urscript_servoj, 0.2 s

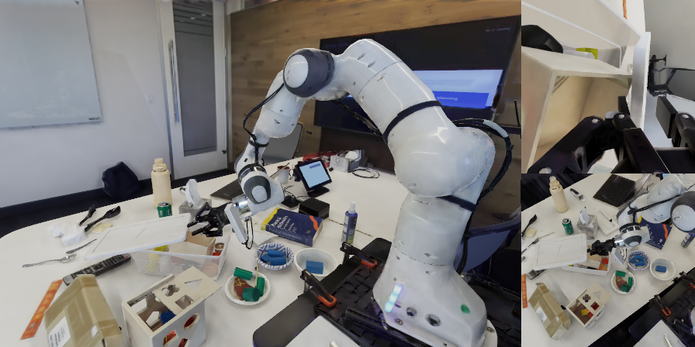R joints -3 50 5 -110 114 127 -70, 642 177 153, 50 77 -40, 27 30 92, 32. Camera -98 560 650, 68 -65 -33, -68 -73 3
servoj([-0.0592, 0.8806, 0.0914, -1.9193, 1.9919, 2.2159, -1.2281])
rq_move(161)

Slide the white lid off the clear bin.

servoj([-0.0606, 0.9266, 0.0951, -1.8749, 2.0053, 2.1983, -1.2530])
rq_move(137)
